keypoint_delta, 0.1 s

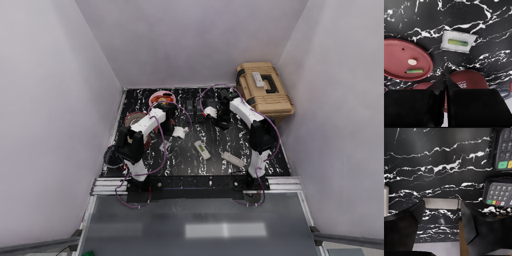R 195 859 525, -20 98 2, 12 1 99, 61. L -177 863 455, 0 100 -8, -29 -7 -95, 0. Camera 952, 0 86 50, 100 0 0

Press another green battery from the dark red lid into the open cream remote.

R469494471517499494494501484 L479519509498501508489500510
